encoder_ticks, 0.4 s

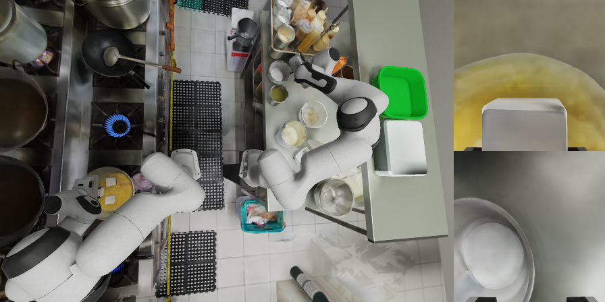R joints -61 -54 -140 -99 -34 145 87, 619 -473 137, 17 14 -98, -75 -62 -21, 40. L joints -42 48 -27 -128 68 159 7, -83 670 33, 1 0 -100, 100 -1 1, 40. Camera 54 105 1045, 9 -15 -98, -1 -99 15
1351,1430,451,921,1656,3693,3042,40,1567,2589,1745,593,2825,3860,2129,40

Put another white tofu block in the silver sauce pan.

1351,1430,451,921,1656,3693,3042,40,1547,2618,1767,617,2849,3873,2107,41
